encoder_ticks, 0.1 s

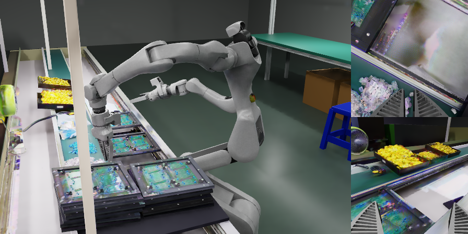R joints -78 0 1 -125 0 -46 -1, 512 -250 108, 94 -4 -33, -4 -100 2, 118. L joints -56 66 158 -83 -18 -19 -59, 309 438 43, -4 -11 -99, -94 35 -1, 14. Base. Camera -537 1757 806, 34 -87 -34, -93 -36 0
1161,2046,2058,631,2043,1527,2034,118,1415,2797,3841,1109,1848,1833,1374,14,0,0,2048

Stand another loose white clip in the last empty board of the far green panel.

1161,2046,2058,631,2043,1527,2034,118,1420,2794,3843,1113,1863,1815,1384,13,0,0,2048
